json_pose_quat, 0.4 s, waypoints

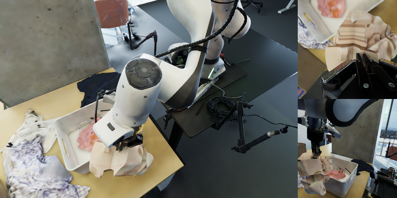R 669 284 342, 27 -7 -96, -84 47 -27, 9. Camera 669 495 868, -28 -53 -80, -88 47 0
{"arm": {"position": [0.669, 0.284, 0.342], "rotation": [0.098, -0.506, 0.851, -0.099], "gripper": 0.009}}

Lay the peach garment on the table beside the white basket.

{"arm": {"position": [0.693, 0.329, 0.292], "rotation": [0.120, -0.605, 0.779, -0.118], "gripper": 0.000}}
